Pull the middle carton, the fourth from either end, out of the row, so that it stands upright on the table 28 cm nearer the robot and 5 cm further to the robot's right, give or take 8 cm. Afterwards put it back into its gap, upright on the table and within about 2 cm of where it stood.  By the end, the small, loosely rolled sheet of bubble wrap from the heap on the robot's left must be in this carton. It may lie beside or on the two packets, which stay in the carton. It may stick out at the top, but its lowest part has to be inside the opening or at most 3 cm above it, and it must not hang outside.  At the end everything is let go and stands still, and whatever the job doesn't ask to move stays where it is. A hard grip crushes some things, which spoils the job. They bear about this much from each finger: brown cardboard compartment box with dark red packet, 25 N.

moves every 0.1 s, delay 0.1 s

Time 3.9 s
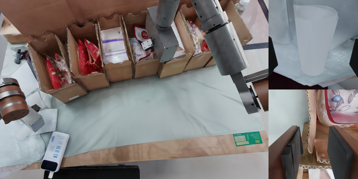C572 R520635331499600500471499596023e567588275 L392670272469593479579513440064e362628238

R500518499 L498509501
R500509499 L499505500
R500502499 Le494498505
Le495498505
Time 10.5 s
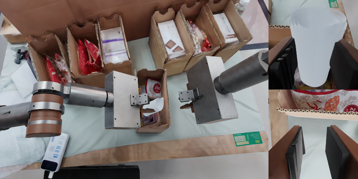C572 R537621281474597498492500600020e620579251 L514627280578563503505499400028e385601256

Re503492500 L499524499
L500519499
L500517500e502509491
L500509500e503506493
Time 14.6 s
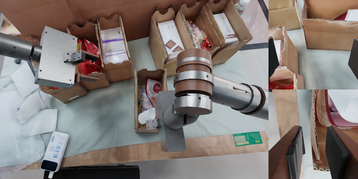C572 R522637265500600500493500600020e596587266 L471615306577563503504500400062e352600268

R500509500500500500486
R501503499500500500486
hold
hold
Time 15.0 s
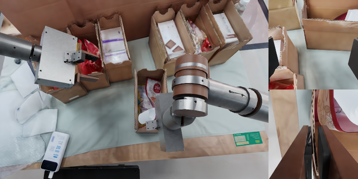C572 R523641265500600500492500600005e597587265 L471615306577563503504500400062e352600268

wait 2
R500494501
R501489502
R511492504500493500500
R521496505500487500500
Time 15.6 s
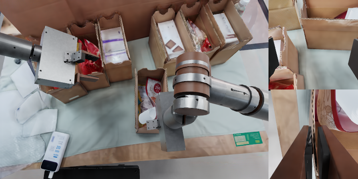C572 R524639266500600500490500600004e598586265 L471615306577563503504500400062e352600268

R523498508500487500500e526481491
R520499511500488500500e523481492
R510499513500494500500
R501500514
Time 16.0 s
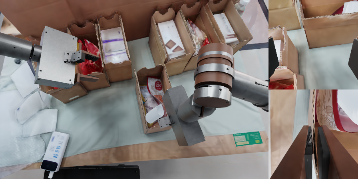C572 R531638269500600500472500596004e606580262 L471615306577563503504500400062e352600268

R498500508
R499500503
hold
hold
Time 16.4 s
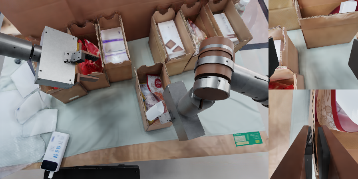C572 R532638272500600499472501596004e606579262 L471615306577563503504500400062e352600268

R499499507
R497499514
R495500524
R493500531
R491499540
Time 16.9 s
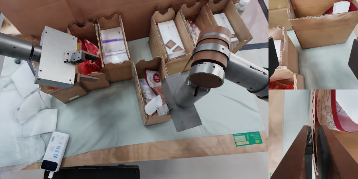C572 R530638279500600499472501596004e603579264 L471615306577563503504500400062e352600268

R491499546
R490499550
R489500552
R488499552501499500500
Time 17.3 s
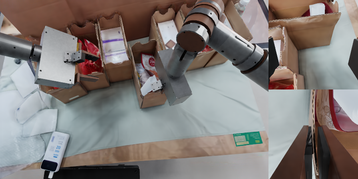C572 R526638299500600499472501596004e595579269 L471615306577563503504500400062e352600268

R489499552
R490499547
R491499541e470499511
R492499531e475500508
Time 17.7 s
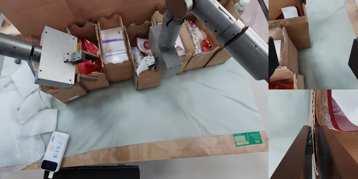C572 R522638320501600500471500596004e583577275 L471615306577563503504500400062e352600268

R493501521
R495501516
R496501515
R498500508
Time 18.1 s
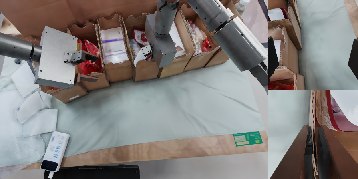C572 R520639329500600500471500596004e576577277 L471615306577563503504500400062e352600268

R499499502
hold
hold
R500500499500500500514
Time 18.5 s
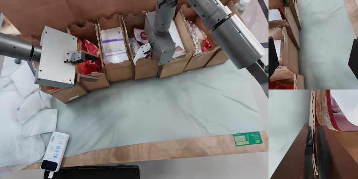C572 R520639331500600500471500596004e574576278 L471615306577563503504500400062e352600268

R500500497500500500514
R501497494
R502494491
R502481493
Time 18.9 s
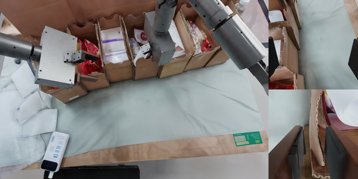C572 R519637329500600501471499596018e575576277 L471615306577563503504500400062e352600268

R502469495
R498466498499500505516
R495468499497500510516
R494469499496500513523
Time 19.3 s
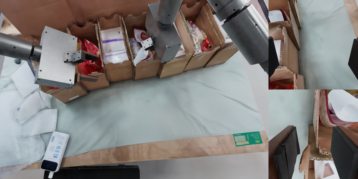C572 R519626327495600498471500596032e578572278 L471615306577563503504500400062e352600268

R493469499497500513519
R495475499497500511517
R496480499497500509512
R498489500499500505500
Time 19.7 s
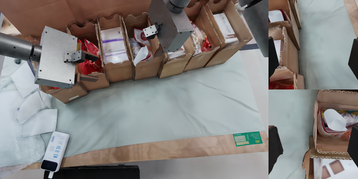C572 R516614326478597493471500596063e581570278 L471615306577563503504500400062e352600268

R500497500
Re498504500
Re497504500
hold
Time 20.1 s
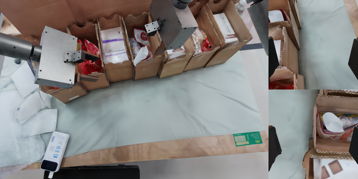C572 R516612327475596493471500596064e581570278 L471615306577563503504500400062e352600268

hold
hold
hold
hold
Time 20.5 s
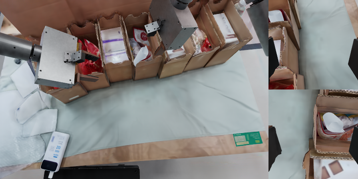C572 R516612326475596493471500596064e581570278 L471615306577563503504500400062e352600268

hold
hold
hold
hold
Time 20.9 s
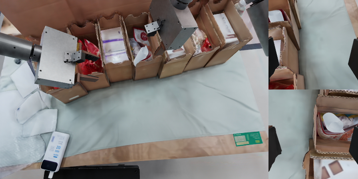C572 R516612326475596493471500596064e581570278 L471615306577563503504500400062e352600268

hold
hold
hold
hold
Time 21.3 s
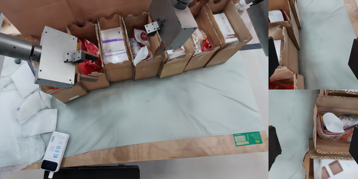C572 R516612326475596493471500596064e581570278 L471615306577563503504500400062e352600268

done
